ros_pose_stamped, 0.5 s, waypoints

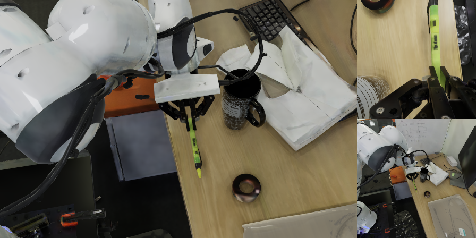R 456 244 64, 10 -36 -93, -99 8 -13, 12. Camera 318 -324 1011, 10 53 -84, 98 -19 0
pose: {position: {x: 0.4558, y: 0.2437, z: 0.0644}, orientation: {x: 0.656, y: -0.731, z: 0.169, w: 0.086}}
gripper: {position: 0.0119}

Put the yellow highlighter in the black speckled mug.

pose: {position: {x: 0.4404, y: 0.2542, z: 0.1075}, orientation: {x: 0.500, y: -0.841, z: 0.202, w: -0.034}}
gripper: {position: 0.0000}
